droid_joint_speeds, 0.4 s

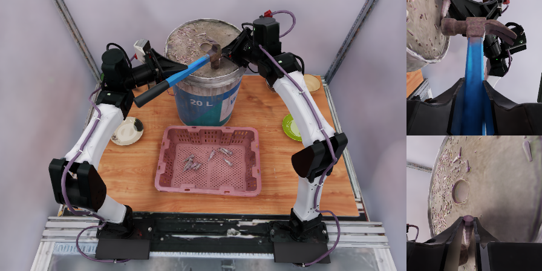R joints 24 112 126 -36 -6 51, 492 -43 389, 81 47 -36, 5 -66 -75, 14. L joints -9 87 79 10 53 -88, 375 85 425, 46 -89 2, -7 -1 100, 25. Camera -175 5 968, 51 3 -86, 2 -100 -2

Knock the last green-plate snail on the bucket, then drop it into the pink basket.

[0.00, 0.00, 0.00, 0.00, 0.00, 0.00, 1.00, 0.02, -0.11, 0.26, 0.07, -0.01, -0.01, 1.00]
